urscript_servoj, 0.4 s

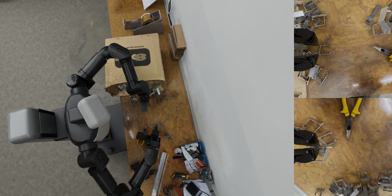R joints -34 -60 48 -113 30 -18 59, 417 -148 89, 24 42 -88, 43 76 48, 2. L joints 73 148 65 -119 53 61 -35, 381 86 120, -2 -6 -100, -97 24 0, 17. Camera 335 -191 1377, 6 24 -97, 97 -26 0
servoj([-0.5949, -1.0527, 0.8427, -1.9748, 0.5261, -0.3093, 1.0261]) # right
rq_move(250) # right
servoj([1.2681, 2.5861, 1.1406, -2.0699, 0.9228, 1.0620, -0.6191]) # left
rq_move(208) # left

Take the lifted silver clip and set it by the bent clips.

servoj([-0.8261, -0.9147, 0.9212, -1.6229, 0.4800, -0.4909, 1.4686]) # right
rq_move(255) # right
servoj([1.3880, 2.6006, 1.1745, -2.0721, 1.0120, 1.2091, -0.4348]) # left
rq_move(213) # left
